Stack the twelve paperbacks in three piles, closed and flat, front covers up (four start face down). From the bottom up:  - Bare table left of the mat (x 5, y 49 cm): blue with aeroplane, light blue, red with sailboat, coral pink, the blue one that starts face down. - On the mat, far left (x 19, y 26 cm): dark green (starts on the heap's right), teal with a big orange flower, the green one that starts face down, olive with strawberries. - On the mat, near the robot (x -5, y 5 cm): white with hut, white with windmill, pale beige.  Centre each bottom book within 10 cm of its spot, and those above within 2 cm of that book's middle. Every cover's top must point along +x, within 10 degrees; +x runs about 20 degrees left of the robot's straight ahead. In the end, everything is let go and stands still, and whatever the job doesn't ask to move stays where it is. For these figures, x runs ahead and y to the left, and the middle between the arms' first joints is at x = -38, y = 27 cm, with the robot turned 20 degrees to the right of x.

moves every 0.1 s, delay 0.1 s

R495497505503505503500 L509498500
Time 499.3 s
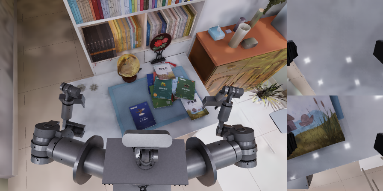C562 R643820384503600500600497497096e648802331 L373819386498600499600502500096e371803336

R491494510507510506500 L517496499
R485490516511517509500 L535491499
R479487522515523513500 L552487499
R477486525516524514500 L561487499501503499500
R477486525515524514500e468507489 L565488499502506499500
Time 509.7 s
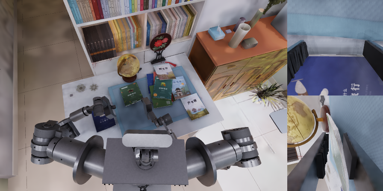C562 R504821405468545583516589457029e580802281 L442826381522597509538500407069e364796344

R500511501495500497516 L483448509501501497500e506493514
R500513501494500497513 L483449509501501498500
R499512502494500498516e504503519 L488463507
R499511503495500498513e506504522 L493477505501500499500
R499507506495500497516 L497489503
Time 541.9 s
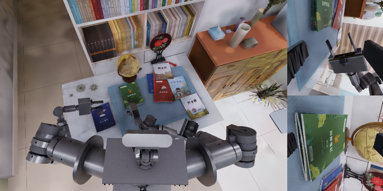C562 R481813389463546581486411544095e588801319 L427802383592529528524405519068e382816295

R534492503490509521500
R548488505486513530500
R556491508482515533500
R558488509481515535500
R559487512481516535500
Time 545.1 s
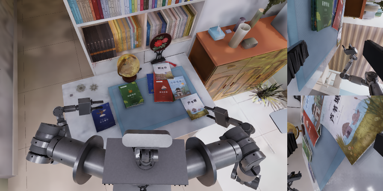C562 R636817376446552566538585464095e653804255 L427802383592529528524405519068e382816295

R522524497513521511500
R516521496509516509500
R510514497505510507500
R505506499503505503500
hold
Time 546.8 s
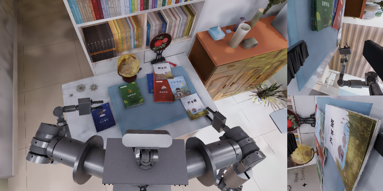C562 R639827381457536583520593470095e631806249 L427802383592529528524405519068e382816295

R501501499500500501484
R502499498500500500479
R501496498500500500482
R501495498500500500479
R501495499500500500482
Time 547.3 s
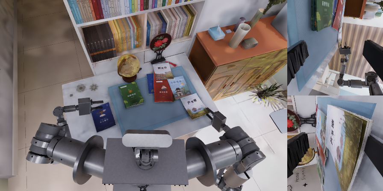C562 R640825381457536583520593470054e632806250 L427802383592529528524405519068e382816295

R501495499500500500478
R501495499500500500482e508498495
R501495500499500500478e508498496
R500495500499500500482
R500496500500500500479
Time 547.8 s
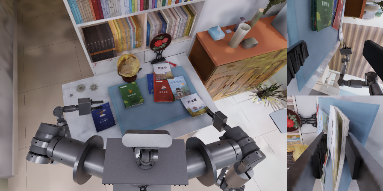C562 R640822381457536582520593469011e634806249 L427802383592529528524405519068e382816295

R500497500500500500482
R500497500
R500498500
R500493500
R500488500
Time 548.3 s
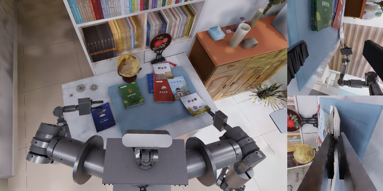C562 R640819381457536582520593469005e635805248 L427802383592529528524405519068e382816295

R500493500e507498496
Re505498496
hold
hold
hold
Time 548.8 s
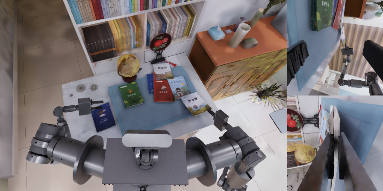C562 R640818381457537582520593469005e636806251 L427802383592529528524405519068e382816295

R494491517499501502496
R488482534498502504496
R465486536
R443495534
R436497528500500500496
R435497524
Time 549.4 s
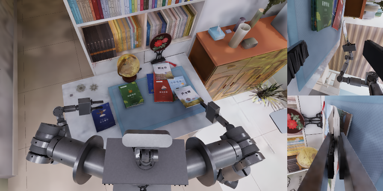C562 R618814399458538582517593466005e627810262 L427802383592529528524405519068e382816295

R433498515
R432497507
R434498500500501501496
R435499495
R438499488
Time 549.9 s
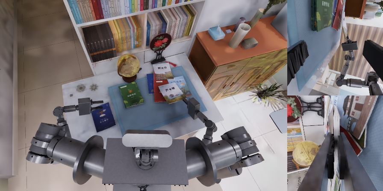C562 R580814402459537583516593467004e602806260 L427802383592529528524405519068e382816295

R441499482
R448500476e489486469
R452500472e500488468
R460501461
R467500451
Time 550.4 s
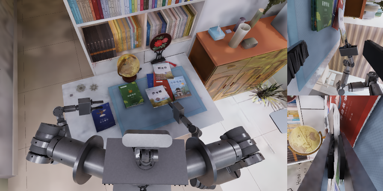C562 R556813389459537583516593467004e593796245 L427802383592529528524405519068e382816295

R471502443499500500496e515473445
R475502439e524472446
R483509445497500499496
R491517454495501498496
R501516466497501498496
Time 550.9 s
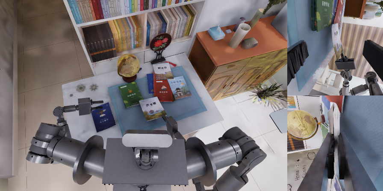C562 R545816361461540583516592463004e597782222 L427802383592529528524405519068e382816295

R508515475
R505511487498499499514e512498493
R501506496495499498513e491494499
R501506500495501498517
R500509500496501498513
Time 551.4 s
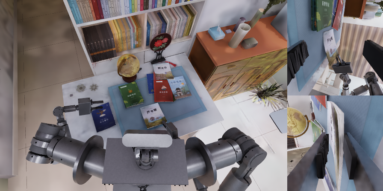C562 R547822354462546580519589458027e599777216 L427802383592529528524405519068e382816295

R499511500496500497516
R499511501495500497513
R499510502495500498516e492503507
R499510503496500498513e496507508
R498506504496500498516
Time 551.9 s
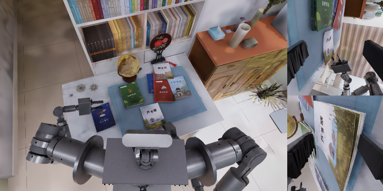C562 R546829355465556575524583449061e592776218 L427802383592529528524405519068e382816295

R498504505495500498513
R500500500498500499509e503506504
R503496495500500500506e519509497
R505495491500499499510
R505494490500500500509
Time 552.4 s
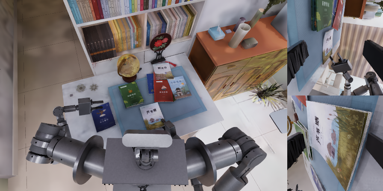C562 R547827353465559573525581446083e595777218 L427802383592529528524405519068e382816295

R505488488503500501510e524500488
R506481487506500502508e534501486
R505480488508500504506
R504481490509500505500
R502490493505499502500
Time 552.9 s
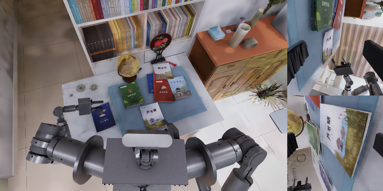C562 R550818348463547580519588457095e605776213 L427802383592529528524405519068e382816295

R500500497
hold
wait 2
R492499508
R484498517
R477496533
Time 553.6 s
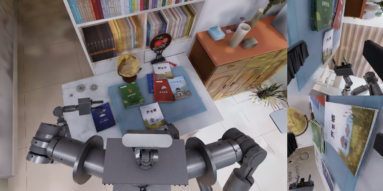C562 R545818353462547579520588457095e601780219 L427802383592529528524405519068e382816295

R471495545
R479491555
R488489560501501501500
R495489563501504501500e481531560
R499489564502505502500e488531562
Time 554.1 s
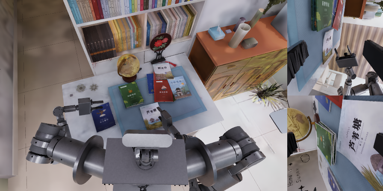C562 R537815380464548580518588456095e585790241 L427802383592529528524405519068e382816295

R501488565503505502500
R501490564501505502500
R500489563502505502500e494517564
R501488564502505502500e502517565
R502489565502504501500
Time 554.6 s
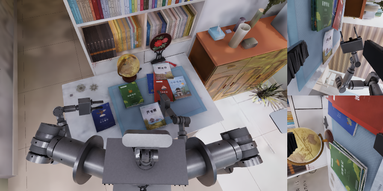C562 R538810415470544585511590457095e579799274 L427802383592529528524405519068e382816295

R501489564502505502500
R500489563502505502500
R500490563502505502500e506498562
R501490559501505502500e510497560
R502490556502504501500
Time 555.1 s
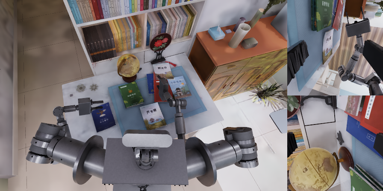C562 R538806452477540589503591459095e578798306 L427802383592529528524405519068e382816295

R501493539501503501500
R502494523
R500497511e506500512
R500499503e506503505
hold
